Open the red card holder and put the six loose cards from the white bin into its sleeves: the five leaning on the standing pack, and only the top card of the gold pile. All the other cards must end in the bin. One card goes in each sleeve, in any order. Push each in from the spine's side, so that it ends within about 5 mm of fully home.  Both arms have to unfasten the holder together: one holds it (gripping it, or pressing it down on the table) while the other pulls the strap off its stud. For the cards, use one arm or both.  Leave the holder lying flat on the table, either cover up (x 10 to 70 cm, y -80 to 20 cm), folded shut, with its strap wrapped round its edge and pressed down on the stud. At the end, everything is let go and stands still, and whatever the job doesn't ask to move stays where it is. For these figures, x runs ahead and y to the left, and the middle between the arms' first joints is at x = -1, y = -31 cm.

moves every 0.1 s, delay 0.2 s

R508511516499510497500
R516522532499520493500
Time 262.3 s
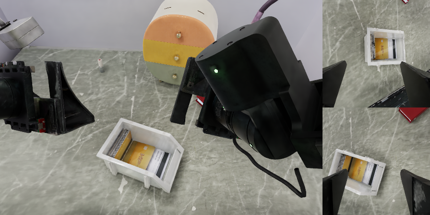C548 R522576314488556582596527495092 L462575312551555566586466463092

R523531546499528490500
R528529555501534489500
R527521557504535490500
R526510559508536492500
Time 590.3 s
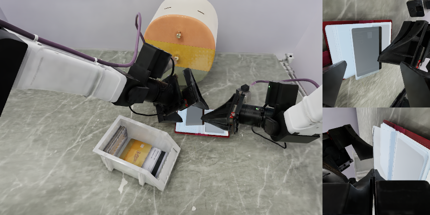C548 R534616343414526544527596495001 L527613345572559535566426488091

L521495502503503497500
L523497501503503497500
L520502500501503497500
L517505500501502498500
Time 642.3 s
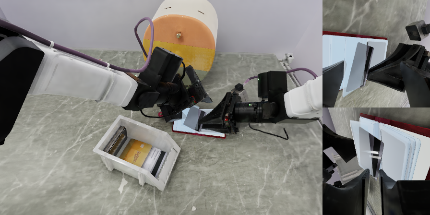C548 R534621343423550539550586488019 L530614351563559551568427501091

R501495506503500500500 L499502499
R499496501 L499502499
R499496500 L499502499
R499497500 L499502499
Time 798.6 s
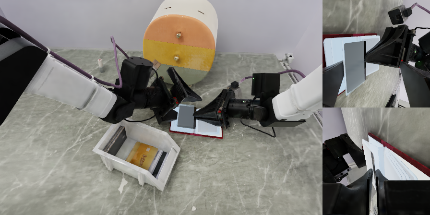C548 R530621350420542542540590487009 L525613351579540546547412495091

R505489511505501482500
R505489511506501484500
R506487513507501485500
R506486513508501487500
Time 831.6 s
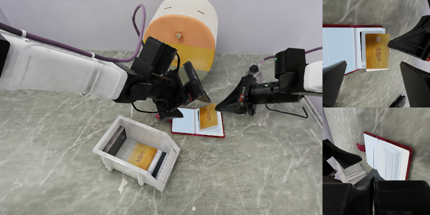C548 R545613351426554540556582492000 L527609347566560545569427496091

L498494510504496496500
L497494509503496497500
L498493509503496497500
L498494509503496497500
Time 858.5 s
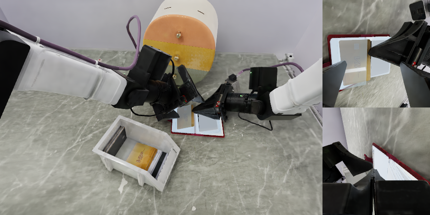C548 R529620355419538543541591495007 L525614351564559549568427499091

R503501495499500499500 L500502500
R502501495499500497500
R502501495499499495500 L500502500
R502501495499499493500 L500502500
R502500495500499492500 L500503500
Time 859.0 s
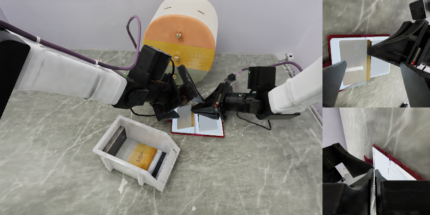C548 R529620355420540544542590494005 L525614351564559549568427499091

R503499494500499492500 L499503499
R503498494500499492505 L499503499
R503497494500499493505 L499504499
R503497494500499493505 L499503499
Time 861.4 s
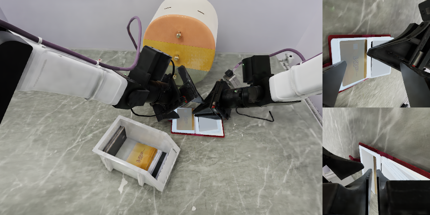C548 R531623354431560542563577493010 L525615351564559549568427499091

R498498500
R498499500
R498499501
R498499501
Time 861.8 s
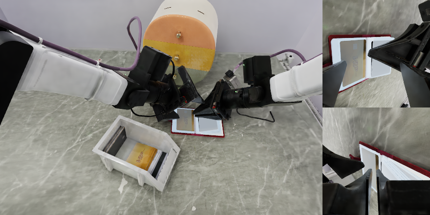C548 R531623353431559541562578493010 L525615351564559549568427499091

R498499501
R498499501
R498499501
R500496502501501501500 L500494500501500499500
R502494504 L501489501
R504492505503502500500 L500484501503500498500
R506490506503502500500 L500480501504500497500
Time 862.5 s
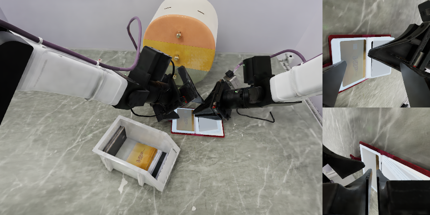C548 R531622353431559542562578492010 L525615351564559549568427499091

R516481499502501496520 L496482501503501497480
R525472493500499492519 L492484501501503497480
R528470489499498490514 L490484501501504497485
R531474486497498483518 L488482502500506496479
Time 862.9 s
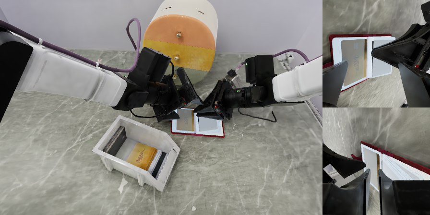C548 R533619352431559542562578492029 L524617350564560548569428499072

R528476486497497478517 L484484502500508495480
R521483488497497473525 L481485503500508495465
R516488491497497471513 L481484505501509495479
R512497493497497470520 L484485506502507496475
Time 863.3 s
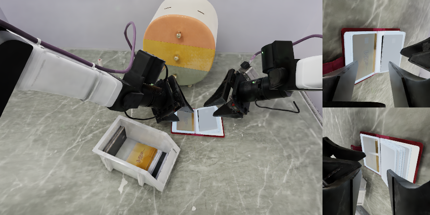C548 R542611349440569540572568490049 L520619349567562541568427500045

R509503494497497470511 L491481509504506495489
R511508496498498477508 L495482510505505495482
R512509500500499484500 L500479513506504494490
R512509503502500490500 L501479514506503494493
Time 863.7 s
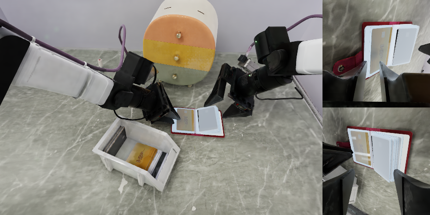C548 R543612346457583535587549489069 L515623347567566534570428500017

R509509504502500494500 L503477516507503493490
R507511504502499495500 L503478516507502494490
R507512504502499496500 L503478517507502493495
R506513505502499496500 L503477518508502493500
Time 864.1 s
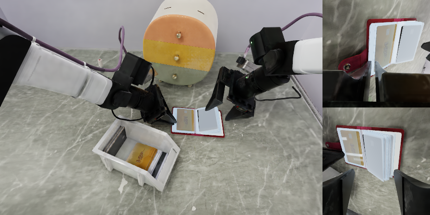C548 R544614345461585535589545489069 L513625346568566531570428500000

R506514505501499496500 L503478518508502494500
R506514504501499496500 L503478519508501494500
R506512504501499496500 L503478519508501495500
R506510504501499497500 L503478519508500495500
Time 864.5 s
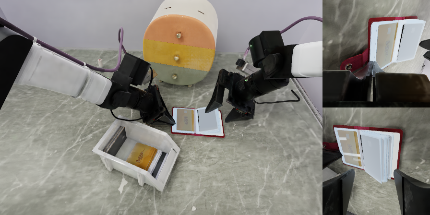C548 R544615345461585535589545490069 L513625346569566529569427500000

R505508505501499497500 L504478519509500495500
R505507505501500497500 L504478519509500495500
R505507504500500497500 L504479519508500495500
R505508503500500496500 L504479518508499495500
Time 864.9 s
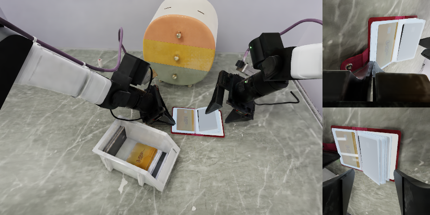C548 R545616345461585536589545490069 L513625346570566529569427499000

R504507503500499497500 L505480516507499495500
R503503503 L506481511506500495500
R501500503 L508482508505500496500
R500497503 L507485505504500497500
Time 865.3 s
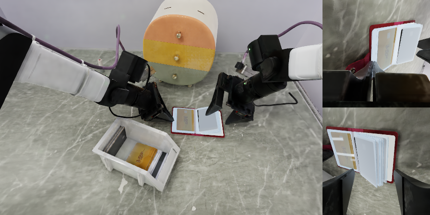C548 R546619345463586535590542490069 L513623349570564531568427497000

R500497503 L504489502503500498500
R500497503 L503493499
R499497502 L502494498
R499497502 L501495498
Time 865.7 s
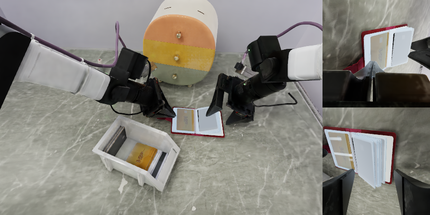C548 R546619345464586535590542491069 L514621351572561533566425495000

R499497502 L500496498
R499497502 L499496498
R499497502 L500496498
R499497502 L499497499
R500498501
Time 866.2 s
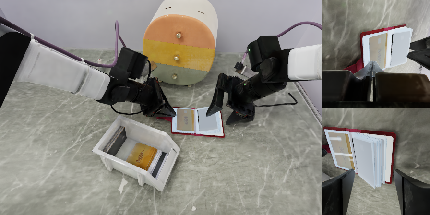C548 R546619346464586535590542491069 L514620351572560534566425494000

L498503498
L498505498
L499505498
L499504498
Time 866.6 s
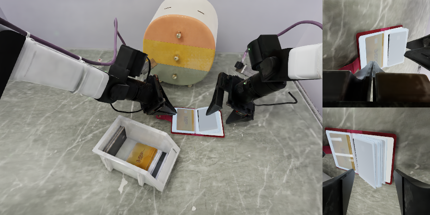C548 R546618346464586535590542491069 L514619351572560534565425494000

L499503498
L499503499
L499502499
hold
hold
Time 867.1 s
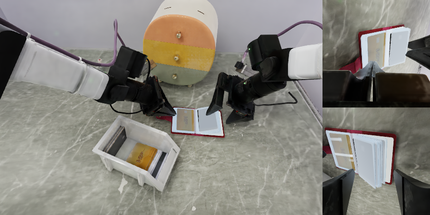C548 R546618346464586536590542491069 L514620351572560534566425495000

R499502501 L500505499499500500500
R499505503 L500509499498500501500
R499507504 L500513499
R499510505500501500500 L500516500497500501500
R499512505 L500520500496500502500
R499514505 L500524499496500502500
R497511503 L500523499496501502500
R495509502 L500521500496501502500
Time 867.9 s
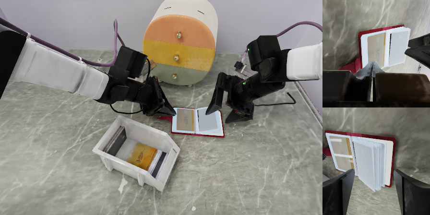C548 R546620347464586536590542492069 L514620351572561534566425495000

R494506502 L500517500497500502500
R493505501 L501515500
R494504501 L502514500
R494502500 L501514501
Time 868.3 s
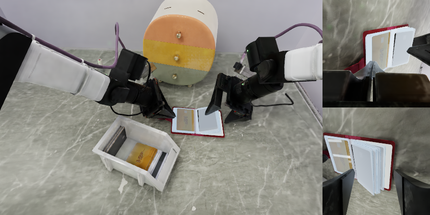C548 R546620348464586537590542491069 L514622351571562533566425496000

R493500500 L501513501
R492499499 L501507501
R491497498 L500504501
R491496497 L499503500
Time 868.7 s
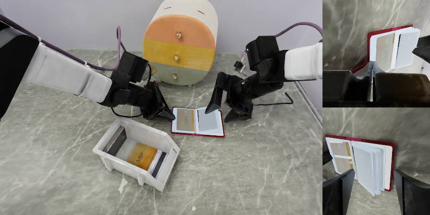C548 R546620349464585538590542491069 L514624351571563532567426497000

R491495495 L499503499
R491494495 L499503499
R492495494 L499503499
R493496494 L499503499
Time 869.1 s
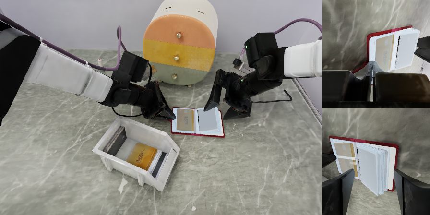C548 R545618350464585538590542491069 L514624351571562532567426497000

R494497495 L499503499
R495498495 L499503499
R494497496 L499503499
R495497496 L499503499
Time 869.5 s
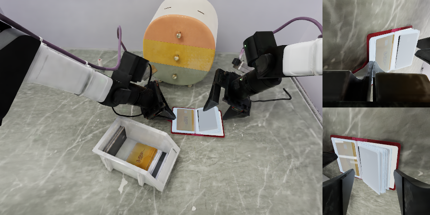C548 R544618349464586537590542490069 L514624351571562532567426497000

R497497497 L499503499
R499497499 L499503499
R500497501 L499503499
R500498501 L499503499
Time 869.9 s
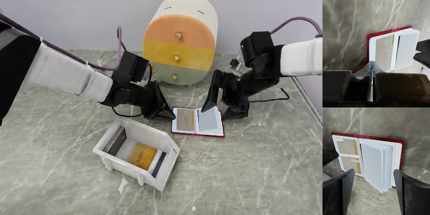C548 R543618348464586535590542490069 L514625351571562532567426497000

L499502499
L499502498
L499502498
L499502498
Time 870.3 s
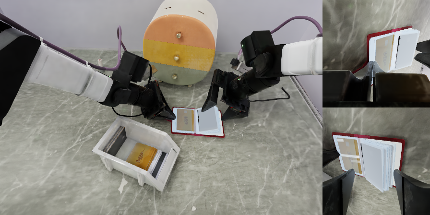C548 R543617348464586536590542490069 L514625351571562532567426497000

L499502498
R506502500 L499503498
R510504499 L499504498
R511504499 L499504498
R509507498 L499505498
R509509497 L499506498
R507512497 L499506498
R506515496 L499506498
R505518495 L499505498
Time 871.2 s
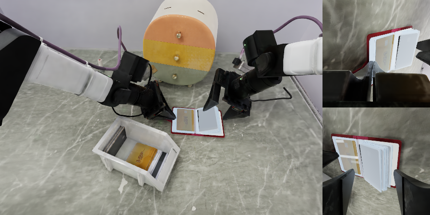C548 R544617349464586537590542489069 L514625351571562532567426497000

R505520495 L499505498
R505518495 L499505498
R505517495 L499505498
R505516495 L498505497
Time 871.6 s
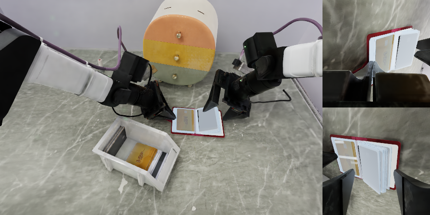C548 R544618349464585538590542490069 L514625351571562532566425497000

R505516494 L498505497
R505517493 L498505497
R505517493 L498504497
R505515493 L498505497
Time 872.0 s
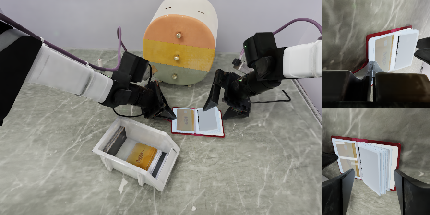C548 R544618350464585539590542491069 L514625351572562532566425497000

R503512495 L498505497
R500507498 L498504497
R499502499 L498505497
R498502499 L498505497
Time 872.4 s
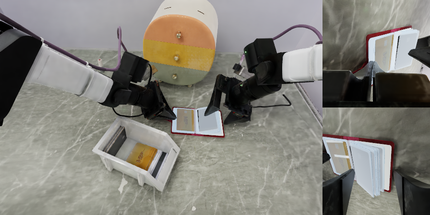C548 R546622348465586537591541490069 L514625351572562532566425497000

R498502499 L498505497
R499502498 L498505497
R499502498 L498505497
R499502498 L498505497
R499502498 L498505497
R500502498 L498505497
R500502499 L498505497
R500502499 L498505497
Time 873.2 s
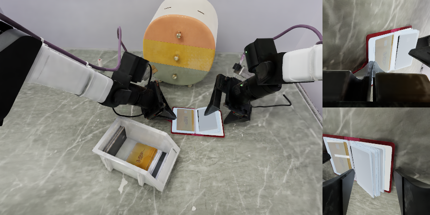C548 R546621348464586537590542491069 L514625351572562532566425497000

R500502499 L498505497
R501502499 L498505497
R501502499 L498504497
R500501499 L498506497498500501500
R499500499 L497508497
R498500499 L498508497
R497500499 L498507497
R496500499 L497507497
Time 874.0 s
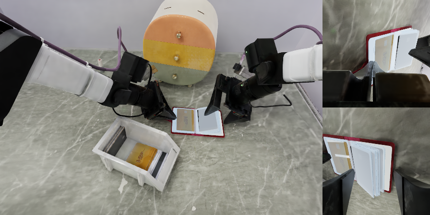C548 R546621348464586537590542491069 L514625351572562532566425497000

R495500500 L497507497
R494499500 L497507497
R494497500 L498507496498500502500
R494496500 L497507497498500502500
R494495500 L497507497
R493494500 L497507497
R493492500 L497507497498500502500
R493490500 L497507497498500502500
R493487500 L498507497
R493486501 L498507496
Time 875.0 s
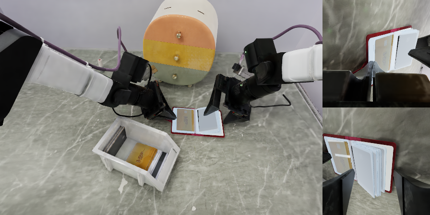C548 R545621348464586537590542491069 L514625351572561532566425497000

R492484501 L497507496498500502500
R491481502 L497508497498500502500
R491480504 L497508497498500502500
R492480505 L498507497
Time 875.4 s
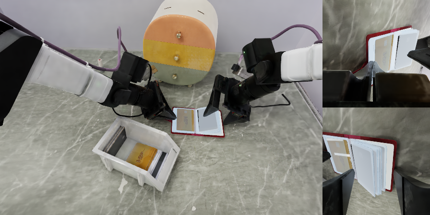C548 R545622347465587535591541490069 L514625351572561532566425497000

R492481505502501502500 L497507497
R492482505503501502500 L497507497498500502500
R492482505503501502500 L498507497
R492482505503501502500 L497507497
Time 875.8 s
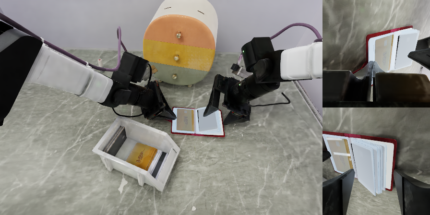C548 R545621347465587534591540490069 L514625351572561532566425497000

R492483505503501502500 L497507497
R492484505503501502500 L497507497
R493485504504500502500 L497507496498500502500
R493487504504500502500 L497508496498500502500
R494491504503499503500 L498507497
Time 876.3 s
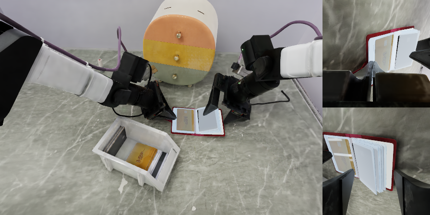C548 R544619347467588534591539488070 L514625351572561532566425497000

R496496504502499502500 L497507497
R499501504 L497507497498500502500
R504503503 L497507497
R506505502 L498507496498500502500
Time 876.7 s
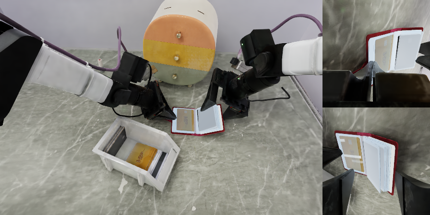C548 R541616348463586536590543490070 L514625351572561532566425497000

R507505502 L498507497
R507505502 L497507497
R507506501 L497507497
R506506500 L498507496498500502500
